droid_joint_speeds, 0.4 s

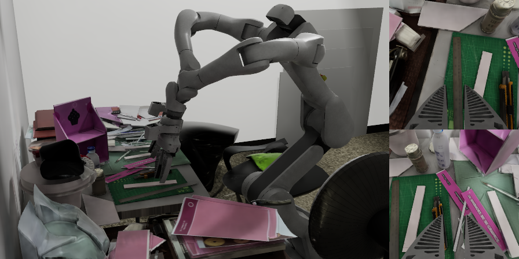R joints 58 -32 -134 -120 154 17 -56, 540 -98 89, 46 -5 -88, -12 -99 -1, 47. L joints -51 30 124 -93 -165 12 55, 563 102 69, 24 4 -97, 15 -99 0, 38. Camera 973 1628 836, -32 -88 -34, -94 34 0

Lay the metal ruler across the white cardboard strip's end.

[0.11, 0.15, -0.13, 0.03, 0.15, 0.07, 0.14, 0.60, 0.02, -0.04, 0.01, 0.05, -0.01, 0.00, -0.02, 0.67]
